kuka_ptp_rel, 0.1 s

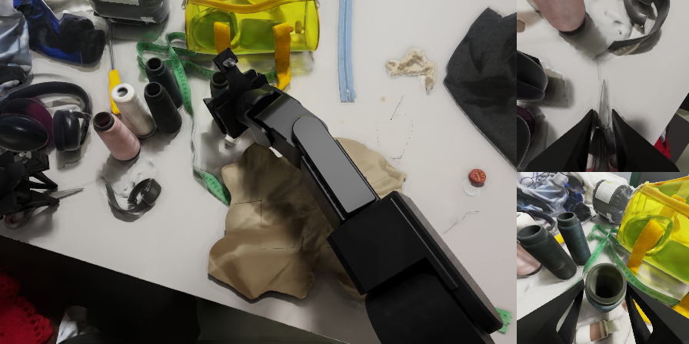R joints -50 -1 45 -40 -31 17 22, 651 72 71, 61 61 -50, 71 -70 0, 58. L joints 46 -45 -43 49 20 -74 -25, 472 376 13, 14 -40 -91, -95 -32 0, 28. Camera 283 -14 632, 36 2 -93, 3 -100 -1

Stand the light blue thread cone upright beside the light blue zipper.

R: GRIP(57.2)
L: GRIP(27.6)
